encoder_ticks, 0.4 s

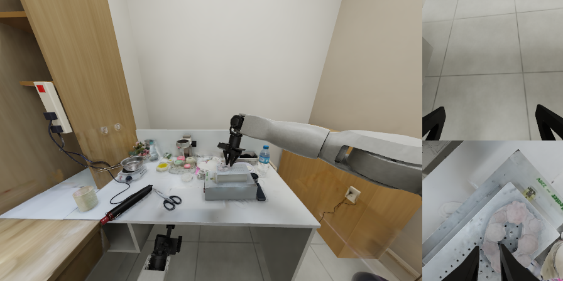R joints -102 -26 95 67 -28 4 96, 672 -33 180, -23 21 -95, 69 72 -1, 20. L joints -5 8 1 -97 0 41 1, 598 294 -266, 77 8 -63, -1 -99 -14, 89. Torso joints -555. Base. Camera 145 57 494, 94 0 -34, 0 -100 -1
892,1753,3131,2811,1734,2093,3135,20,1987,2144,2056,945,2045,2515,2059,89,-555,0,0,2048

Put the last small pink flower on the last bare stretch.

885,1732,3113,2815,1694,1972,3100,46,1987,2144,2056,945,2045,2515,2059,89,-555,0,0,2048
